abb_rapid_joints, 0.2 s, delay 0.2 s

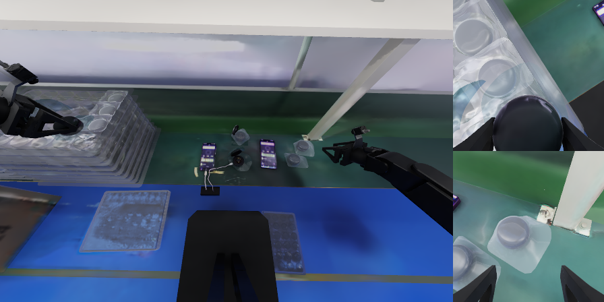R joints 8 60 11 -91 -54 13 23, 505 -423 110, 72 26 -65, 34 -94 0, 57. L joints 48 -96 -62 98 84 -28 -46, 452 476 294, 40 -25 -88, -53 -85 0, 56. Torso joints 40. Base. Camera 218 26 569, 49 0 -87, 1 -100 1
T_ROB_R: MoveAbsJ [8.5,59.6,10.6,-90.7,-53.9,13.1,22.7], vmax, fine, tool0;
T_ROB_R: g_MoveTo 56.5;
T_ROB_L: MoveAbsJ [48.1,-95.9,-61.6,98.0,84.3,-28.3,-46.2], vmax, fine, tool0;
T_ROB_L: g_MoveTo 55.7;
Set_torso [40.0];
Set_base [0.0,0.0,0.0];

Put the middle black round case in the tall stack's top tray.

T_ROB_R: g_MoveTo 58.0;
T_ROB_L: MoveAbsJ [41.2,-96.0,-58.4,95.5,84.4,-29.3,-43.3], vmax, fine, tool0;
T_ROB_L: g_MoveTo 44.2;
